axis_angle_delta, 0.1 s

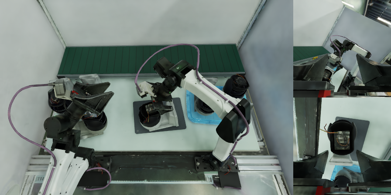R 230 -27 198, -15 50 -85, 97 24 -3, 86. L 176 161 416, 59 -65 48, -79 -31 53, 87. Camera -175 8 951, 51 2 -86, 1 -100 -2

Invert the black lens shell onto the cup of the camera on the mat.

right position: -0.1 0.1 -0.3; rotation: 0.25 -0.70 -0.67 0.6; gripper: 8.7
left position: 0.0 0.0 0.0
